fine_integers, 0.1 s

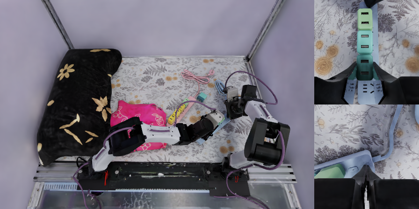R 289 -354 45, 43 17 -89, 35 -94 -1, 0. L 205 -235 69, 53 -68 -50, -79 -62 0, 27. Camera -181 3 952, 51 2 -86, 1 -100 -2
28895,-35376,4521,-29178,-5192,-7141,0,20450,-23543,6942,21559,-10505,12402,2659

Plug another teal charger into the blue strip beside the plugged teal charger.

28033,-35329,3167,-29247,-4988,-6452,0,20060,-22609,5210,22018,-10888,11997,0
